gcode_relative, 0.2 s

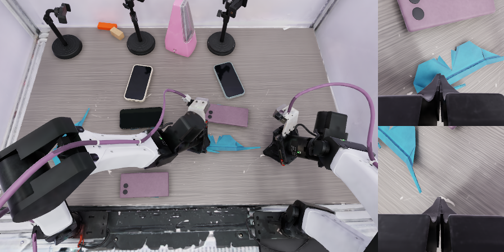R 210 -266 36, 40 54 -74, 56 -78 -28, 0. L 248 -81 20, 47 -57 -67, -38 -82 44, 0. Camera 15 -13 709, 38 -1 -92, 0 -100 1

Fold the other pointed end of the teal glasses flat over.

T1 G91 G1 X-0.1 Y2.2 Z-2.1 A2.4 B1.8 C-7.1 S0.0
T2 G91 G1 X-0.4 Y0.0 Z0.0
